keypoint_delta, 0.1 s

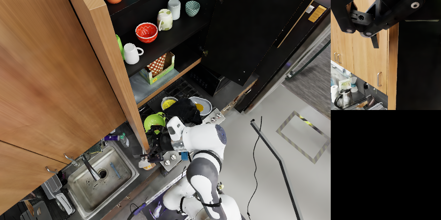R -99 765 205, -83 55 4, 4 -1 100, 89. Camera 1817, 0 90 44, 100 0 0

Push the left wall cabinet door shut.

R491499506496497499501501507
